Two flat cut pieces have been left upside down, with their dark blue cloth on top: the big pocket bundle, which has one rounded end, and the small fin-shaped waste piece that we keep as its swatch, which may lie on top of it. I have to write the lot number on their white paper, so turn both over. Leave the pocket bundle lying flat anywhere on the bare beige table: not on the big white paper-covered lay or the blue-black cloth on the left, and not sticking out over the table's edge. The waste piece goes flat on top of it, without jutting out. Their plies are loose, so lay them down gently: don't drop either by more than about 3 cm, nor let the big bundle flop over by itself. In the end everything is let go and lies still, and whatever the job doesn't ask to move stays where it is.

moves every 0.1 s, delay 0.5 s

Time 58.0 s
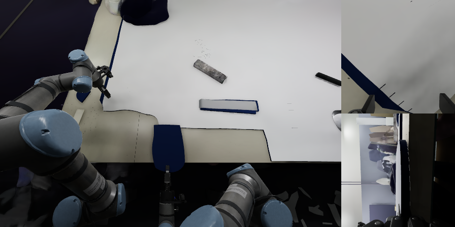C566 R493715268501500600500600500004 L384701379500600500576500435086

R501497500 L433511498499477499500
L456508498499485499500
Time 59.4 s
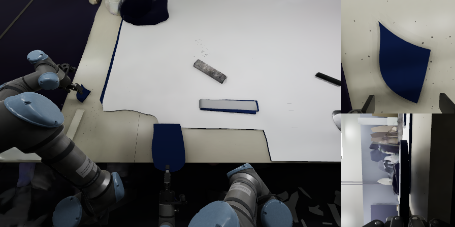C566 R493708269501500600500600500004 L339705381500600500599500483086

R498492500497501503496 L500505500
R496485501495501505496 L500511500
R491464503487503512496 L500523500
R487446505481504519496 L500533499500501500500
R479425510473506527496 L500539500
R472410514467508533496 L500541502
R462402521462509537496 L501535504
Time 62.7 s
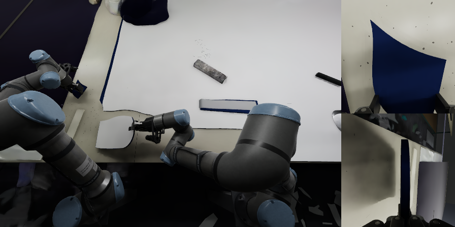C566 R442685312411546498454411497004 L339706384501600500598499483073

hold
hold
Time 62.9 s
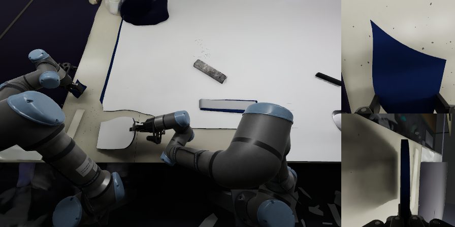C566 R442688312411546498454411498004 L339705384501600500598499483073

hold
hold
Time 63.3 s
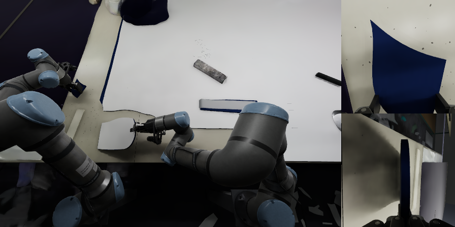C566 R443690312411546497454411498004 L339704384501600500598499483073

R502506500500500500509
R503509500500500500509
R504513500500500500511
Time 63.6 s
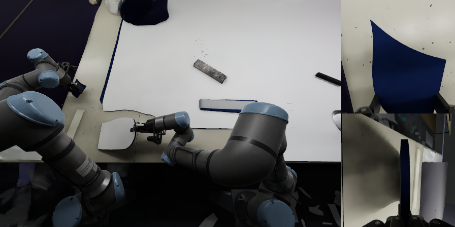C566 R443690312411546498455411498004 L339704384500600501598500483073

R505516500500500500508
R505518500500500500526
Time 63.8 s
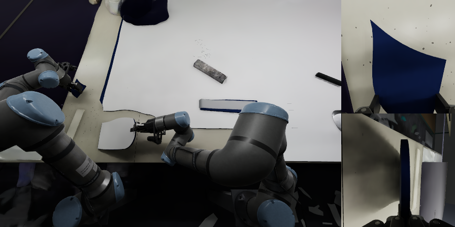C566 R443690313411545498455411498004 L339704384500600500598500483073

R506519500500500500526
R506520500500500500527
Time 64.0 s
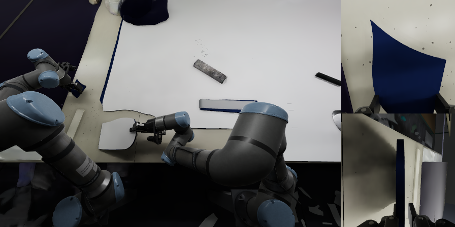C566 R443691313411545498455411498018 L339704384501600500598500483073

R506520500500500500526
R506521500500500500527
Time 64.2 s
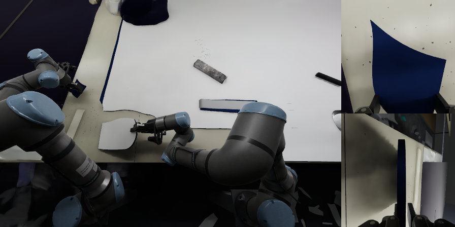C566 R443692313411545498455411498014 L339704384501600500598500483073

R506521500500500499526
R506520500500500499526
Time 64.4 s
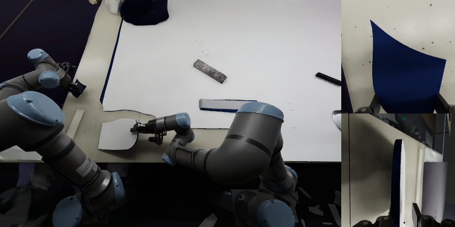C566 R444694313411545498455411498027 L339704384501600500598500483073

R506520500500500499525
R507518500500500500521 L505499496
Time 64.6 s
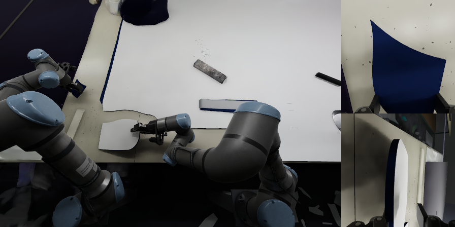C566 R445697313411545498455411498040 L339705384501600500598499483073

R507516500500500500520 L511498492
R510513500500500500510 L526496480
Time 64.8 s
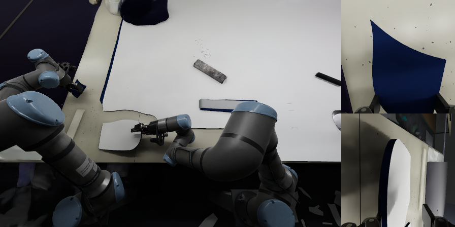C566 R445699313411545498455411498053 L339705384501600500598499483073

R512509500500500500509 L540492470500501501490
R517504500 L557490457
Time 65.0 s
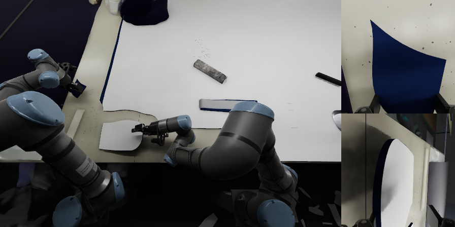C566 R446701313411545498455411498066 L339705384501600500598499483073

R521499500 L570488447
R526489500 L579488440500502501490
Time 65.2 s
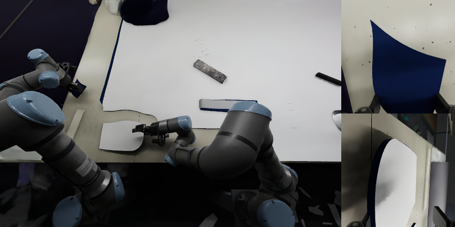C566 R447703313411545498455411498079 L339705383501600500598499483073

R529477500 L584487435
R530474495494503495500 L586489433
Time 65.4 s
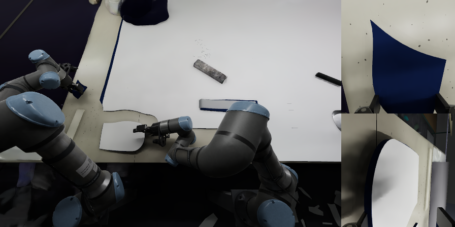C566 R448705313411545498455411498086 L342705381501600500598499483073

R529475489488507491500 L587490432
R524486476478514481494 L588492431501502500490
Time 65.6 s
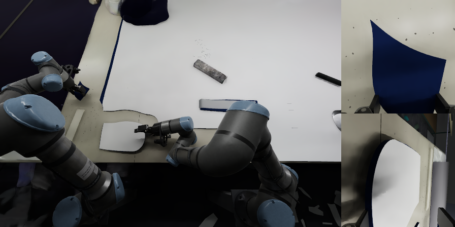C566 R450706313411546498454411499087 L350703376500600500598499482073

R519496465469521473494 L588493431
R516502450463528464488 L588495431
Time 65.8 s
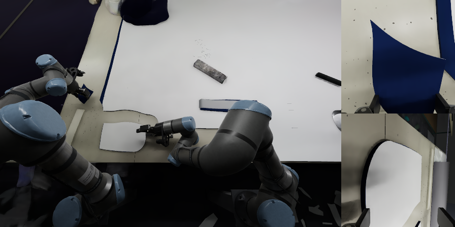C566 R452705313411546498454411499087 L357702370500600500598500482073

R517505439460535457489 L589496431
R525503430464541452488 L589497431
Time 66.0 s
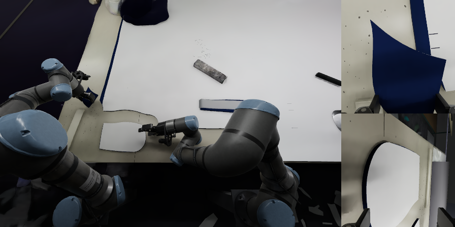C566 R457701312412547498453412501087 L370701360500600499598500481073

R533501424468546449488 L589497431500501500490
R546499422479550447487 L588499431
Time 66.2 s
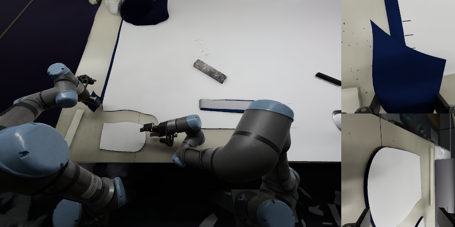C566 R459700311414552498448415509087 L378700354500600500598500481073

R557498423488553446488 L588500431500502500490
R567496428502554448486 L588503430
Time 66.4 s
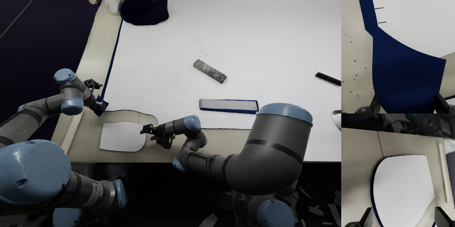C566 R461700305422563498439426528082 L388699346500600500598500480073

R574495434514554450487 L588505430
R576495444529552456486 L588507430
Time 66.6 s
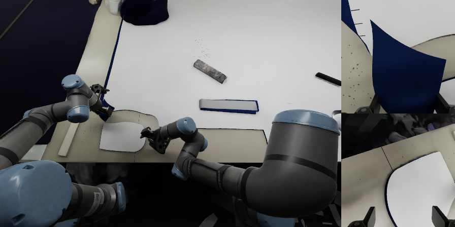C566 R462701298435576497433445549076 L399699338500600500598500480073

R574494453541548461486 L587509430500502500490
R563494465553541472486 L587510431
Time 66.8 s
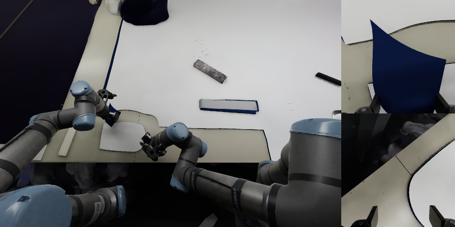C566 R467701288454589498434467568070 L410699330500600500598500479073

R552494473563534480486 L587510431
R530494477570523494489 L585512433
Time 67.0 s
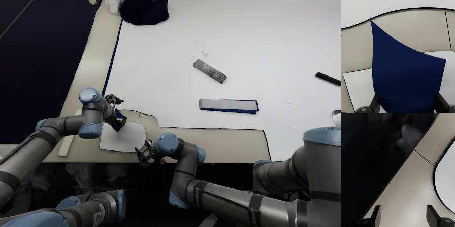C566 R474702279476597503445484582063 L421699322500600500598500478073

R512495479574512503490 L582515434
R488500476573500515495 L578519437501501500490
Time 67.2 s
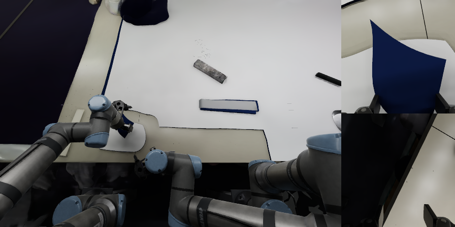C566 R486702269505598518466485593056 L434700311500600500598500478073

R470506471572489523500 L575523439
R460518471564481525500 L569527444
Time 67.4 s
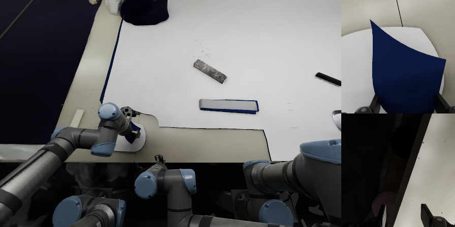C566 R494702265522591536478468592049 L444701303500600499597500477073

R456530472558477524500 L565529448500502500490
R463538480547479518500 L554530457
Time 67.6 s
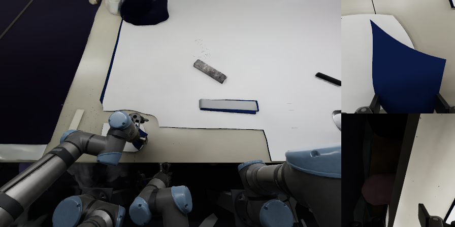C566 R497702263529580552484451585042 L452702297500600499597500477073

R472543487538484512500 L544530464
R482538494528489507500 L530527476
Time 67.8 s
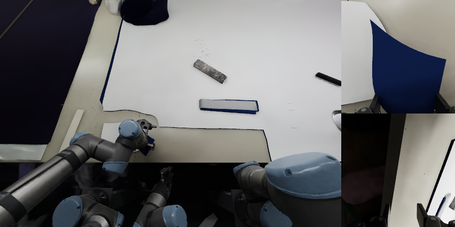C566 R497702261530562573487427567039 L462704290500600500597500476073

R490532499520493503500 L520525485
R495521501513496501500 L511520492
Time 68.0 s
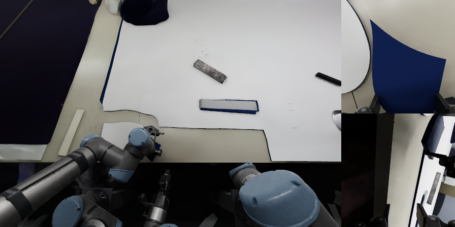C566 R493703258520541589491410543038 L471707283500600500597500476073

R497513501508498500500 L505516495
R498506500504499500500 L502511497500500500515
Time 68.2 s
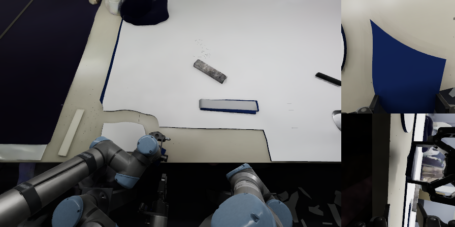C566 R489708256509522597496403522038 L477711277500600500597500475073

R499503500 L501506498500500500515
L501503499500500500515
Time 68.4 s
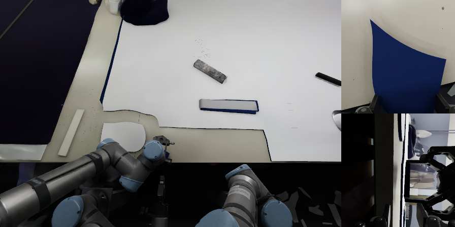C566 R486714255503507600500400507038 L482715274500600500597500475073

L501502499500500500515
L500501500500500500515
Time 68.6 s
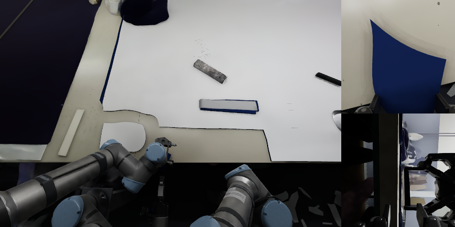C566 R486716255502503600500400503038 L483717273500600500597500475073

hold
hold
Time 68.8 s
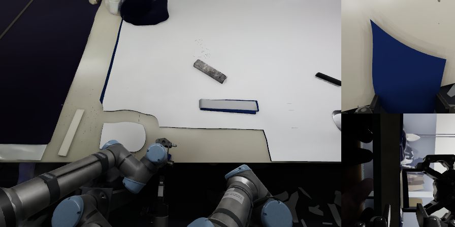C566 R485717255502501600500400501038 L484719273500600500597500475073

hold
hold
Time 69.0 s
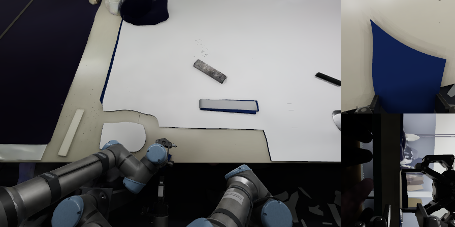C566 R485717255501500600500400500038 L484719272500600500597500475080

hold
hold
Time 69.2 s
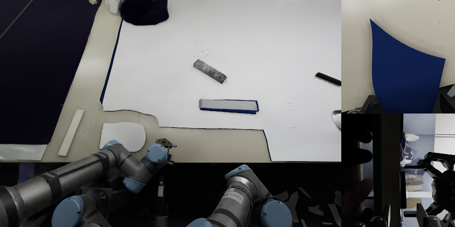C566 R485717255501500600500400500038 L484719272500600500597500475088

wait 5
L500496500
L501492500
R500500501 L501478501
R500500502 L501466502
R500500508 L497449508
R500500513 L493437514500501499500
R500500522 L481434529500502498500
R500499529 L471436542499504497500
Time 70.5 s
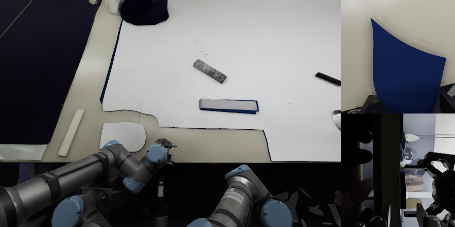C566 R485717255501500600500400500038 L483719272500600500597500475088

R500499532500500500492 L455446558499505496500
R500499533500500500492 L442456569499507495500
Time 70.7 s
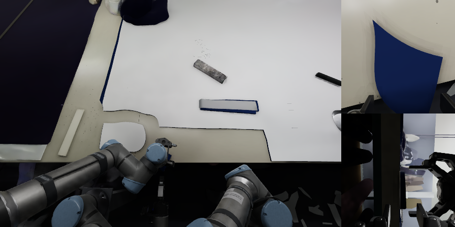C566 R485717255501500600500400500038 L484715272500600499597500475088

R500500530500500500489 L429463574500508494500
R500500526 L420468576501508494500
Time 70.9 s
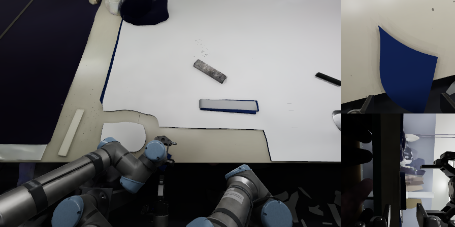C566 R485717257501500600500400500038 L482706275500600499597500474088

R500500519 L412469572502508493500
R500500514 L406468567503508493500
